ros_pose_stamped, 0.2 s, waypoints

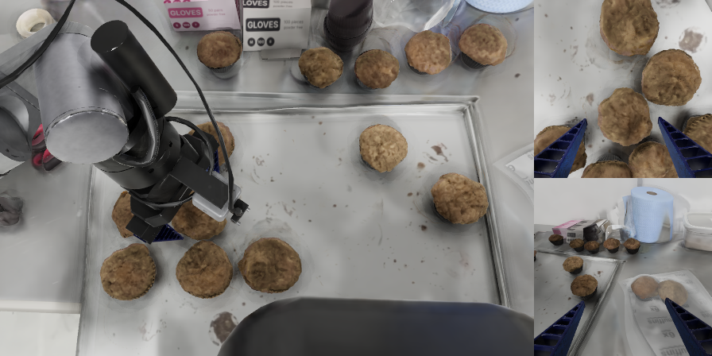R 237 -421 165, 89 35 -29, 36 -93 -4, 103. L 298 128 68, -16 -29 -94, -86 50 -1, 92. Camera 136 27 698, 32 1 -95, 3 -100 0
right_pose: {position: {x: 0.2368, y: -0.4213, z: 0.1651}, orientation: {x: -0.791, y: -0.134, z: -0.583, w: 0.124}}
right_gripper: {position: 0.1034}
left_pose: {position: {x: 0.2985, y: 0.1281, z: 0.0682}, orientation: {x: 0.490, y: -0.855, z: 0.089, w: 0.146}}
left_gripper: {position: 0.0916}

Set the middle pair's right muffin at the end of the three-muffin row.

left_pose: {position: {x: 0.2959, y: 0.1256, z: 0.0532}, orientation: {x: 0.487, y: -0.856, z: 0.086, w: 0.151}}
left_gripper: {position: 0.0864}
